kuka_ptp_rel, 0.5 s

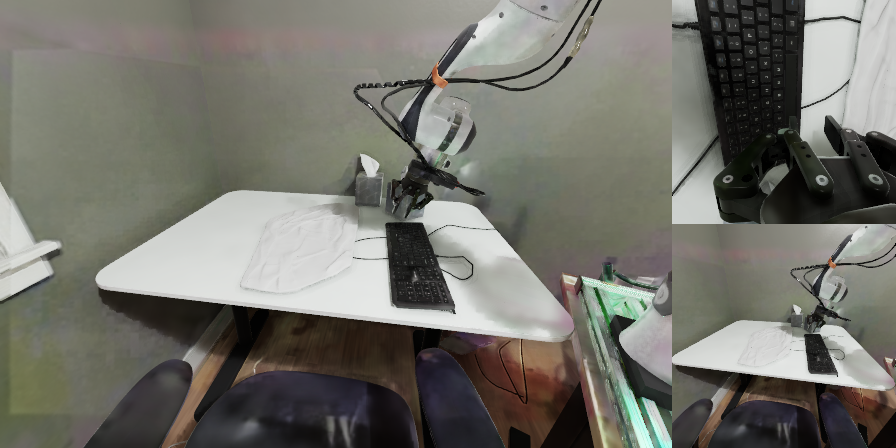R joints -12 25 -13 -123 50 154 -4, 552 -247 106, 30 14 -94, 85 40 33, 37. Camera 301 544 440, 48 -77 -42, -85 -53 1

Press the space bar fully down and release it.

PTP_REL {A1 1.46, A2 -10.05, A3 -4.40, A4 -3.22, A5 -10.77, A6 -5.06, A7 7.88}
GRIP(88.6)
